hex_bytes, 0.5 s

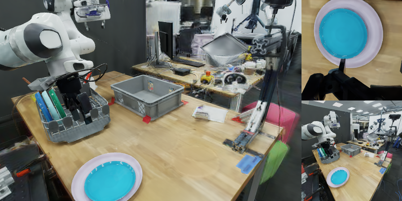R -250 331 540, 17 97 -15, -72 23 65, 87. Camera 540, -2 43 90, 100 5 0

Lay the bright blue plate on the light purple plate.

8058027FF800800800000
